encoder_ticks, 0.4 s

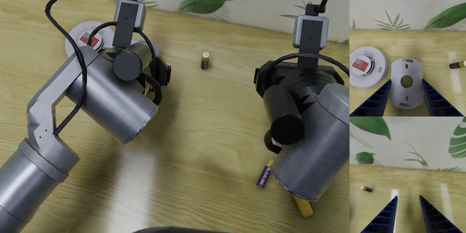R joints -44 -40 51 -106 -12 74 -23, 498 -137 120, 71 1 -70, 1 -100 0, 44. L joints -34 16 -25 -85 5 70 56, 510 115 52, 59 -3 -81, -5 -100 0, 60. Camera 123 10 885, 33 4 -94, 11 -99 0
1543,1595,2627,843,1909,2885,1785,44,1661,2225,1758,1078,2108,2848,2682,60

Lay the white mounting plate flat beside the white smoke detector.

1538,1594,2623,849,1901,2891,1784,45,1556,2191,1706,1280,2119,2750,2632,19
